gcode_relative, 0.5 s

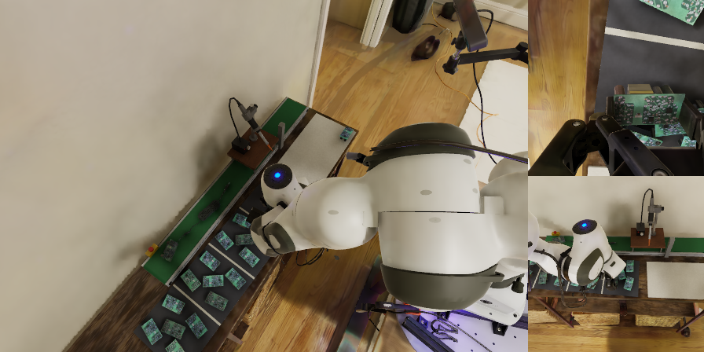R 482 44 47, 2 -18 -98, 100 7 0, 61. Camera 311 430 993, 27 -43 -86, -85 -53 0

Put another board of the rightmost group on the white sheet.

G91 G1 X3.9 Y-68.2 Z13.2 A0.3 B0.1 C12.1 S20.9
